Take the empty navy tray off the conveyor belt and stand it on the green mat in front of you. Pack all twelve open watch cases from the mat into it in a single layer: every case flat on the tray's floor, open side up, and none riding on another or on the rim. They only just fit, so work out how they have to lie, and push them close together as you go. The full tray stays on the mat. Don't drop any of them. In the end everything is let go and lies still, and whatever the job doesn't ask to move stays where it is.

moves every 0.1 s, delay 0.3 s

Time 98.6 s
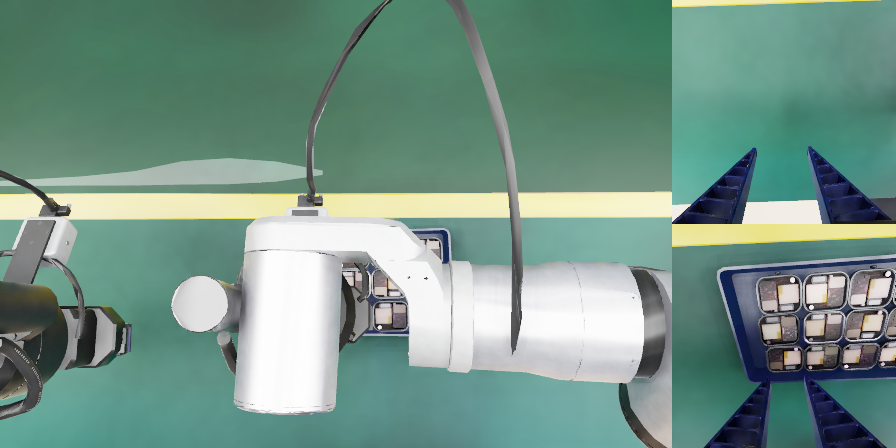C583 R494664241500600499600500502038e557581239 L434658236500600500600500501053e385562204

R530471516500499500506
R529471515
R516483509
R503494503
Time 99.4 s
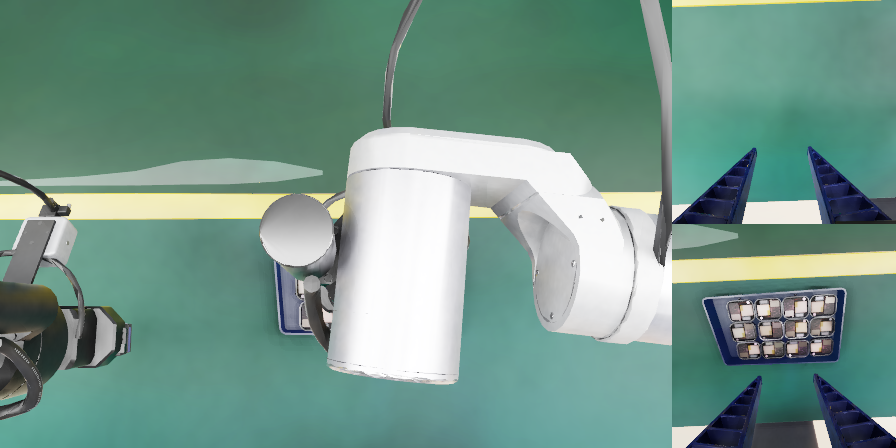C583 R509646250501600499600499502054e571571242 L434658236500600500600500501053e385562204

hold
hold
hold
hold
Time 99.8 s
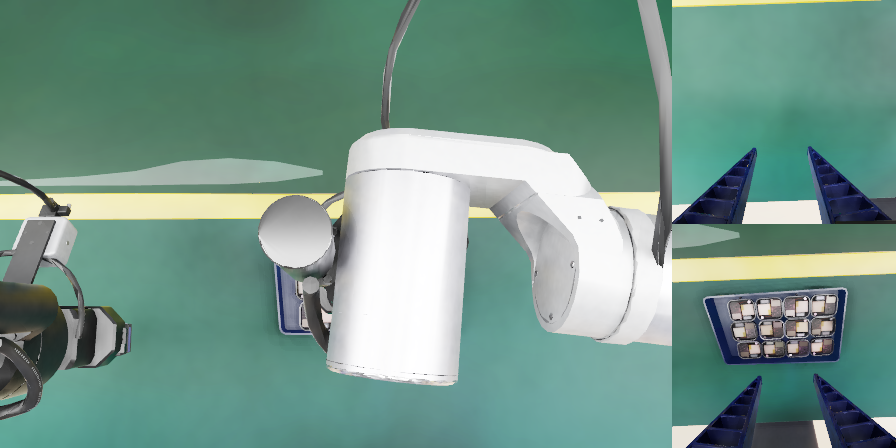C583 R509646250500600499600500502054e571571242 L434658236500600500600500501053e385562204

hold
hold
hold
hold
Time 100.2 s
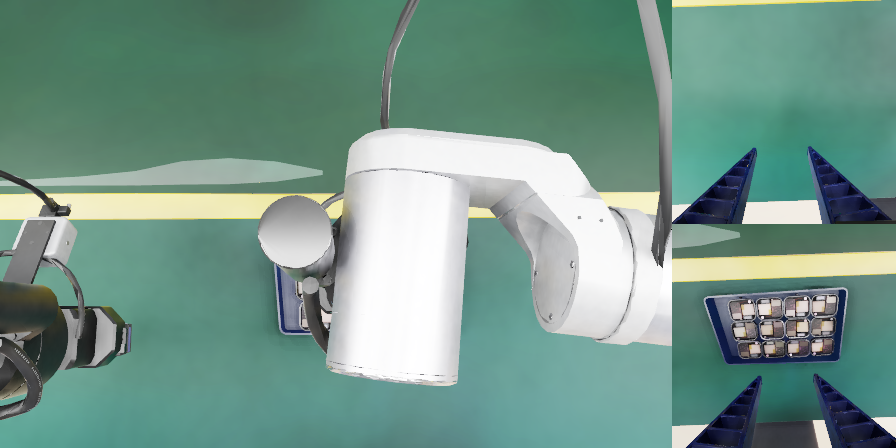C583 R509646250500600499600500502054e571571242 L434658236500600500600500501053e385562204

hold
hold
hold
hold
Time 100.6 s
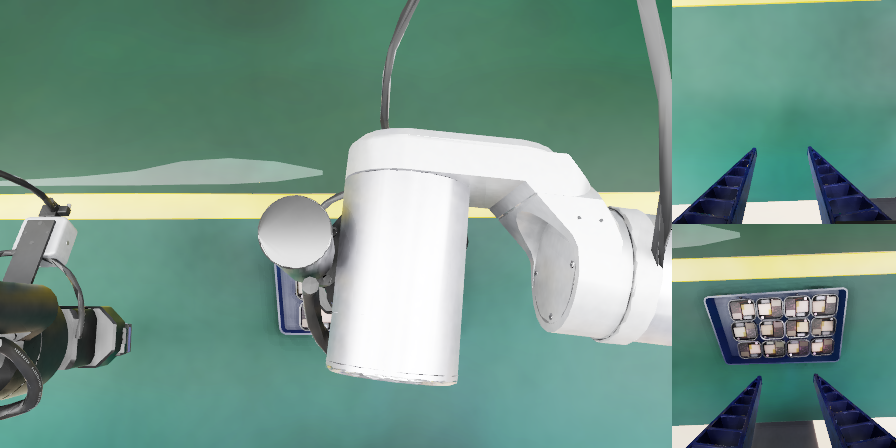C583 R509646250500600499600500502054e571571242 L434658236500600500600500501053e385562204

done
